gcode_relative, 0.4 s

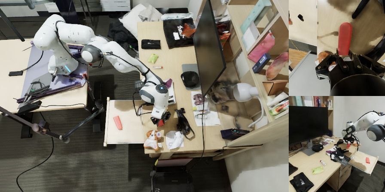R 644 -521 39, 3 -29 -96, 97 25 -5, 44. Camera 475 -904 1275, 6 44 -90, 99 -10 1

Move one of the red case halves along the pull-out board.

G91 G1 X7.2 Y-1.0 Z-6.5 A0.4 B-0.9 C0.0 S4.0
